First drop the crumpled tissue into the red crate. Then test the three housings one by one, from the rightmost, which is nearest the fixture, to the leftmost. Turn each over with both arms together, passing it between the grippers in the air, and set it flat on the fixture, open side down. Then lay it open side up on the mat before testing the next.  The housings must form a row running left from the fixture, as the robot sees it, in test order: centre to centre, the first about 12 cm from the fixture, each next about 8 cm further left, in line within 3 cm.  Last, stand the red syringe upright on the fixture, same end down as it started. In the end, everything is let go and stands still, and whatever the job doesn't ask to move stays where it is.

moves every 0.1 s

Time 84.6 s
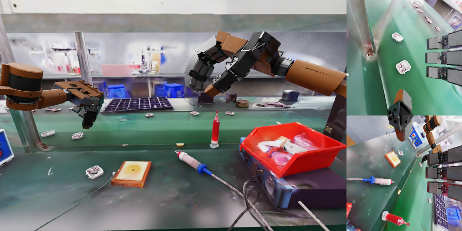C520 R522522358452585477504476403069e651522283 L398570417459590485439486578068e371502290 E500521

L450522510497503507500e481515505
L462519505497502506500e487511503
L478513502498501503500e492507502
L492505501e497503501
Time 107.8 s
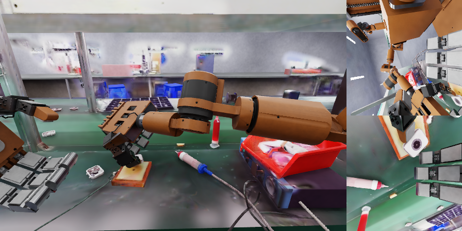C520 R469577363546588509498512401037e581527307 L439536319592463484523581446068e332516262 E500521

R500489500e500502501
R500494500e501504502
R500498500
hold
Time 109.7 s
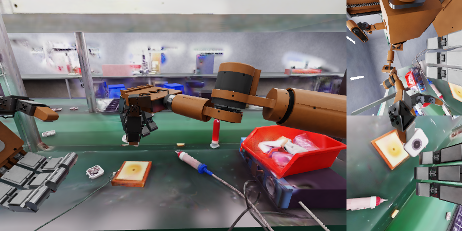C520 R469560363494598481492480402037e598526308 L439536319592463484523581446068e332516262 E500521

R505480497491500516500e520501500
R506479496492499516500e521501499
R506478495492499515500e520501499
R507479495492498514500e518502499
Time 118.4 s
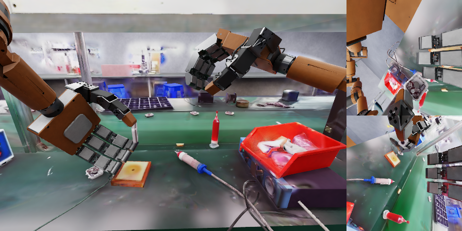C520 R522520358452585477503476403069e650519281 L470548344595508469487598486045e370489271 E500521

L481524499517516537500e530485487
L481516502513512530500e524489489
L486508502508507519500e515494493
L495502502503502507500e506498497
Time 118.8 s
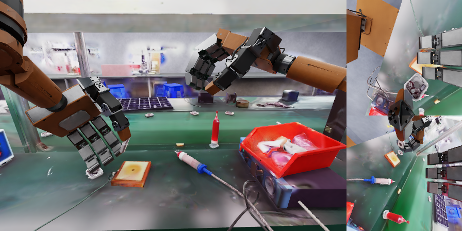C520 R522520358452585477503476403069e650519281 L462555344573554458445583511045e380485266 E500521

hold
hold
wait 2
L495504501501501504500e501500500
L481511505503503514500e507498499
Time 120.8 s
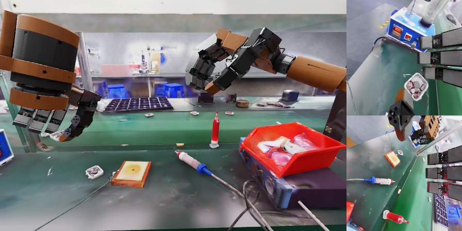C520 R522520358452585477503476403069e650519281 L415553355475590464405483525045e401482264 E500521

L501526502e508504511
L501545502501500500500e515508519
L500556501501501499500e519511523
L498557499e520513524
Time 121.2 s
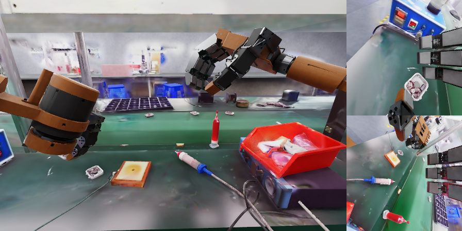C520 R522520358452585477503476403069e650519281 L415572355476591466404485525045e406485270 E500521

L498548497500502500500e518512521
L499530497e511509513
L499512498e505504505
L500502500
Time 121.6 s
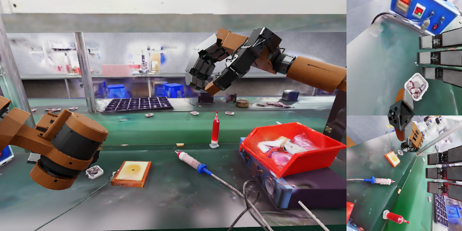C520 R522520358452585477503476403069e650519281 L415583354476591466405484526045e411488276 E500521

hold
hold
hold
L500501500500500500526
L500501500500500500526
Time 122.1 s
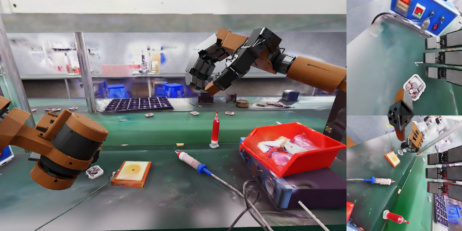C520 R522520358452585477503476403069e650519281 L415583354476591466405484527067e411488276 E500521

L500500500500500500506
hold
hold
hold
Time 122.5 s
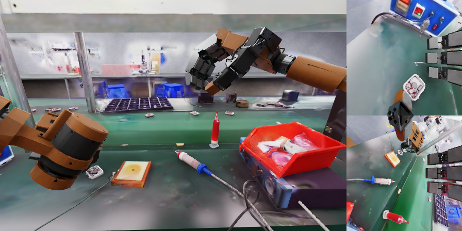C520 R522520358452585477503476403069e650519281 L415583354475591466405484527069e411488276 E500521

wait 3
L500496499
L501491499
L501489500e487499501
L501489499e485500503
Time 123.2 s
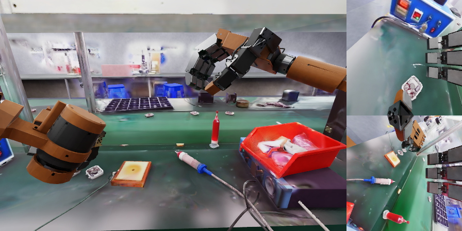C520 R522520358452585477503476403069e650519281 L415579354475591466405484527069e408487275 E500521

L501488499
L502489500
L502489500
L502489499
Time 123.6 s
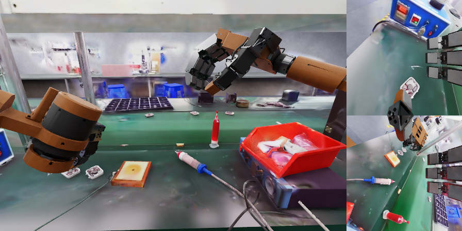C520 R522520358452585477503476403069e650519281 L415574354475591466405484526069e405486273 E500521

L501494499
hold
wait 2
B504498495
B507497489
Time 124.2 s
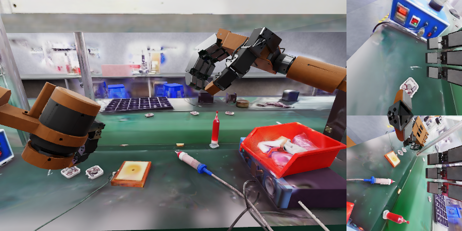C520 R522520358452585477502476403069e650519281 L416573354475591466405484526069e405485273 E500521

B511495484
B513494482
B513494479
B513494478
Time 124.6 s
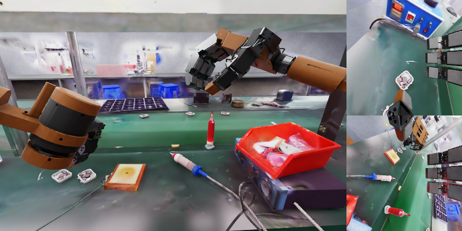C520 R524520362452585477503476403069e652519286 L418573358475591466405484526069e407485276 E500521

B513494477
B513494477
B514494477
B514494477
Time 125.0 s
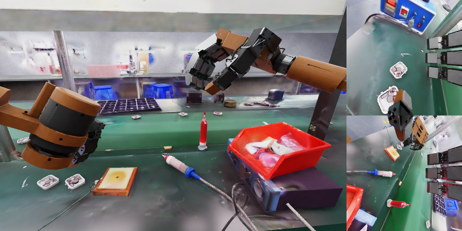C520 R523520364452585477502476403069e651519287 L416573360475591466405484527069e405485279 E500521

B514494477
B513493477
B513493476
B513493477
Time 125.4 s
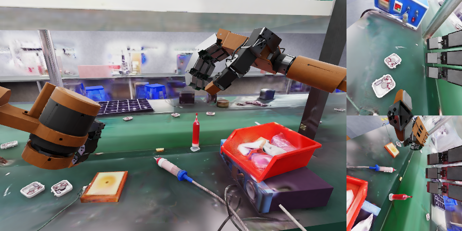C520 R529524361452585477503476403069e657522285 L423576357475591466405484526069e412489276 E500521

B513494477
B514494477
B514494477
B514494476
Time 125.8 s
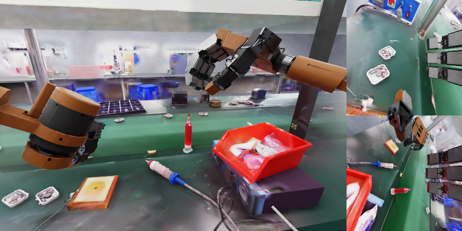C520 R523519360453585477503476403069e652518285 L417572355476591466405484525069e407484274 E500521

B513494476
B513494476
B513494477
B513494477
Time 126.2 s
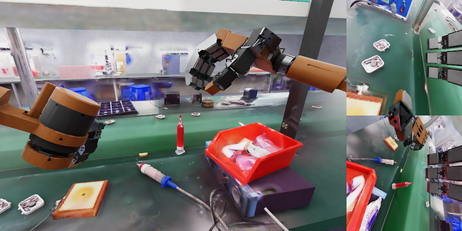C521 R523520361453585477503476403069e652519286 L417573356476591466405484526069e407485275 E500521

B514494477
B514494477
B514494477
B514494477
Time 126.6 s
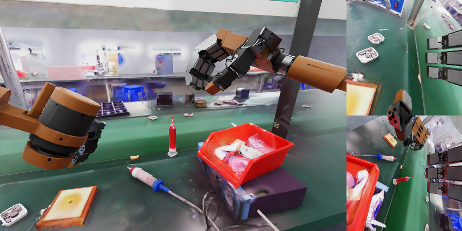C520 R523521362452585477503476403069e651519286 L417573357476591466405484526069e406486276 E500521

B513494477
B513494477
B513494477
B514494477
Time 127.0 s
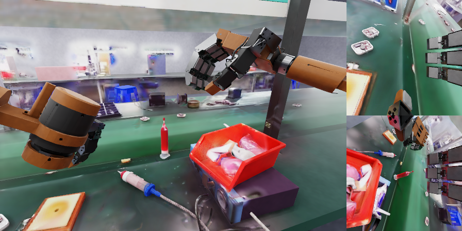C520 R523521361453585477503476403069e652519286 L417573357476591466405484526069e407486275 E500521

B514494476
B514494476
B514494476
B514494477
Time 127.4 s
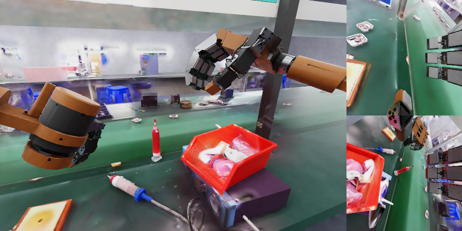C521 R527519362452585477502476403069e655518285 L421572358475591466405484526069e410484277 E500521

B514494477
B513494477
B513494477
B510496482
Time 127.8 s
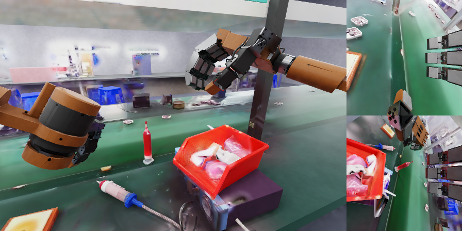C521 R524522359453585476505476403069e654520286 L418574352476591465404484524069e409487271 E500521

B507497488
B504498493
hold
hold
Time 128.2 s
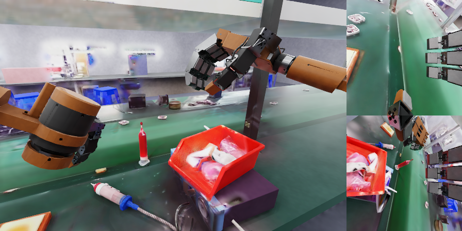C521 R524522359453585476505476403069e654520286 L418574352476591465404484524069e409487271 E500521

hold
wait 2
L499499502500499499500e498501501
L496497507501497497500e495502505
L491495513501494496500e490505509
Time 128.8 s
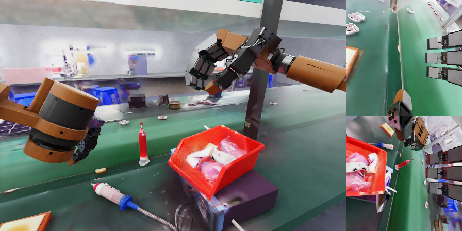C521 R524522359453585476505476403069e654520286 L417573354480592466403487521069e407487272 E500521

L484492519500490495500e486507514
L475490525500487493500e481510518
L464491528500483492500e476513521
L451493529499480492500e474516523
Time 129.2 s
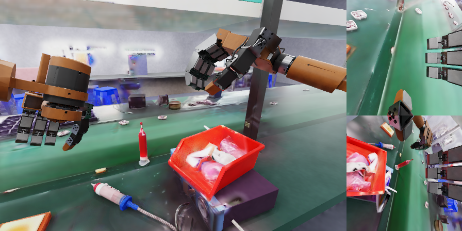C521 R524522359453585476505476403069e654520286 L404568365497593463400496499069e398492280 E500521

L437496527499478492500e471519523
L423499523498475493500e469522523
L410504515497472494500e468526523
L401510504496471496500e468528522
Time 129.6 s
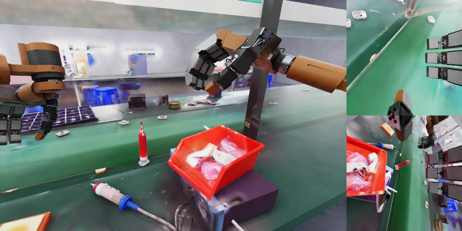C521 R524522359453585476505476403069e654520286 L369568372520591463408505462069e385501289 E500521

L395514491495470498500e468530520
L393516478494469499500e469532517
L397516466493470500500e470532514
L404514456493471502500e472532511
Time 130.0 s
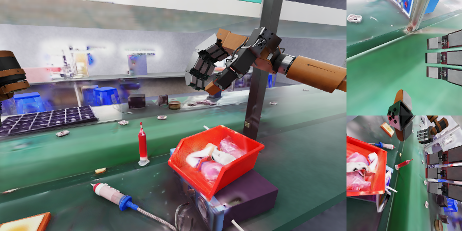C521 R523518362453585477504476403069e652517287 L323570366536587467433500426069e370511301 E500521

L414512448493473503500e474531508
L426508446493475503500e477528506
L439505446493477503500e481526505
L452502451494481504500e484522503
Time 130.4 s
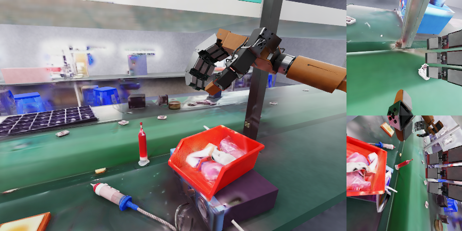C521 R523518362453585477504476403069e652517288 L293573343543586472464488407069e361522303 E500521

L464500459496485504500e486517500
L476499469497489503500e490513500
L487499482498494502500e495508500
L495501494e498504500
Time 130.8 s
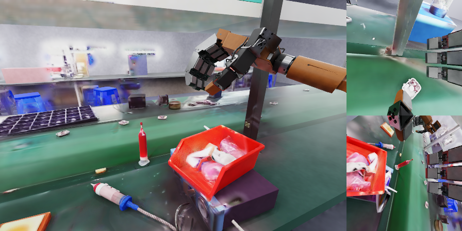C521 R523518362453585477504476403069e652517287 L284572332543587475477483404069e357527303 E500521

hold
hold
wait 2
L500510500e498505501
L498528500500499500500e495511502
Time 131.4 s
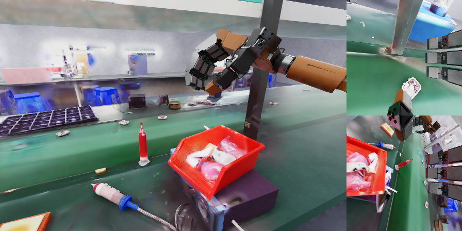C521 R523518362453585477504476403069e652517287 L284575332543587475478483404069e357528303 E500521

L498531499e495514503
L499516499e498507502
L500504500
hold
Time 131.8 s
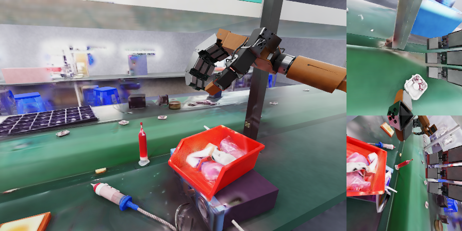C521 R523518362453585477504476403069e652517287 L284582332543586475479483404069e356531304 E500521

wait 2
L499501499
L499502499
L498502499
L498502499
hold
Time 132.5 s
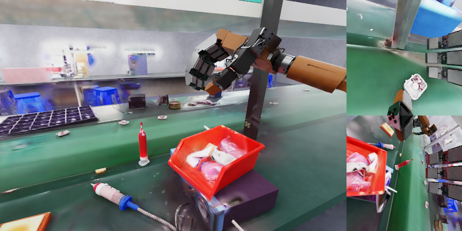C521 R523518362453585477504476403069e652517287 L283582332543587475478483404069e355531304 E500521

L499502500
L500502500
L500502499
L500503499
L500503500
L499503500
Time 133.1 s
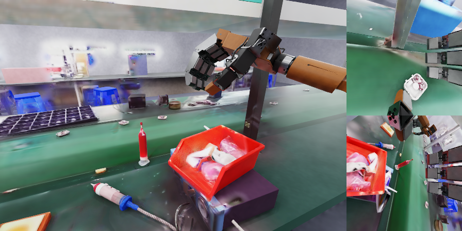C521 R523518362453585477504476403069e652517287 L283583331543587475478483404069e355531304 E500521

L500502500
L500502500500500500477
L500501500500500500477
hold
hold
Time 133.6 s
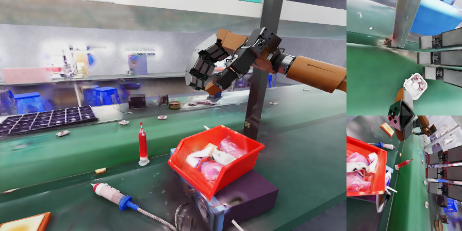C521 R523518362453585477504476403069e652517287 L283583332543587475479483404045e355531304 E500521

hold
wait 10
L500495500
L500489500
L500489500
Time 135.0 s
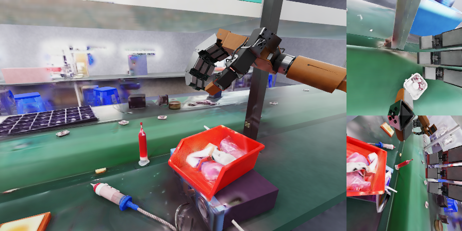C521 R523518362453585477504476403069e652517287 L283581331544586475478483404045e355530304 E500521

L499488501
L500487501
L500489500
L500489500
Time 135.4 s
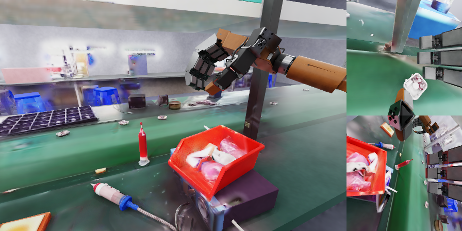C521 R523518362453585477504476403069e652517287 L283576331544586475479483404045e356529304 E500521

L500487500
L500488500
L500494500
hold
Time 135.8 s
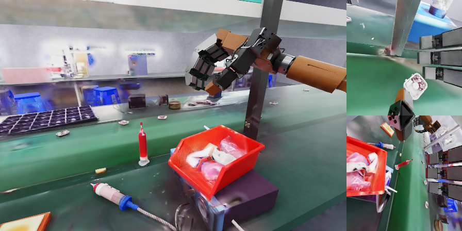C521 R523518362453585477504476403069e652517287 L283572331544586475479483404045e357528304 E500521

hold
hold
L500501506501502500500e501501501
L503501520504506500500e504496501
L509501540508513500500e508489500
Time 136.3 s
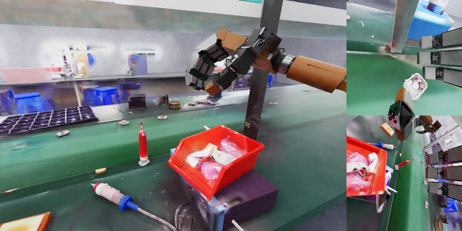C521 R523518362453585477504476403069e652517287 L283572335542587475475485404045e357528304 E500521

L518500559513519500500e512481497
L531497575517524500500e516476495
L548494586520527499500e519472494
L568490593522530496500e521470492
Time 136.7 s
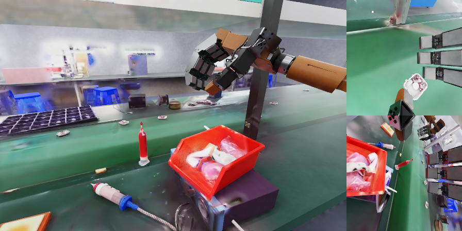C521 R523518362453585477504476403069e652517287 L300571371536593487440512421045e365516301 E500521

L588485592523531494500e523469489
L608480583524531491500e525467485
L625478569523532488500e526466481
L632478549521530487500e525468479
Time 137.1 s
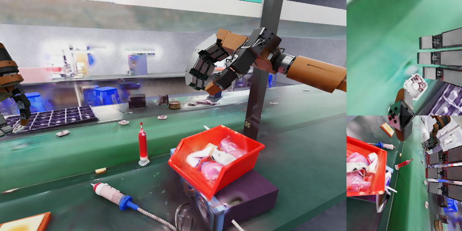C521 R523518362453585477504476403069e652517287 L348564406547588502417545466045e375502295 E500521

L634479530518528485500e525471478
L626482512514525485500e524475478
L616487497510521485500e523478479
L597491487507517487500e520482481
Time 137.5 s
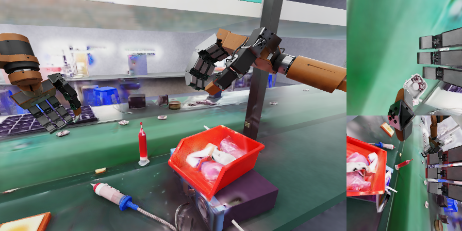C521 R523518362453585477504476403069e652517287 L400557410567575499425566505045e385492287 E500521

L577494484505514489500e516486483
L555497485503510492500e512490487
L530499490501506495500e507495492
L511500496e502498497
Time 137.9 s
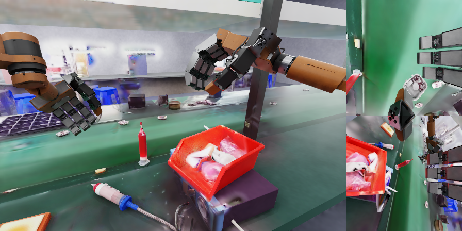C521 R523518362453585477504476403069e652517288 L420556405574567493435574517045e390488282 E500521

L502500499
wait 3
B498501505
B495502511
B492503516
